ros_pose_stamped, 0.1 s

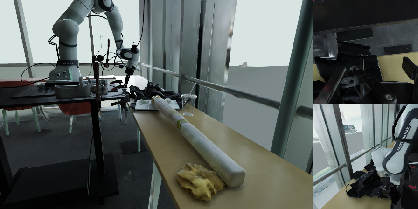R 384 244 97, -35 2 -94, 9 100 -1, 71. Camera 258 -1316 372, 25 93 -28, 96 -26 0
pose: {position: {x: 0.3841, y: 0.2436, z: 0.0973}, orientation: {x: -0.043, y: -0.983, z: -0.004, w: 0.177}}
gripper: {position: 0.0706}

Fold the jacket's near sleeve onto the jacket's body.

pose: {position: {x: 0.3825, y: 0.2419, z: 0.0973}, orientation: {x: -0.040, y: -0.983, z: -0.005, w: 0.177}}
gripper: {position: 0.0699}
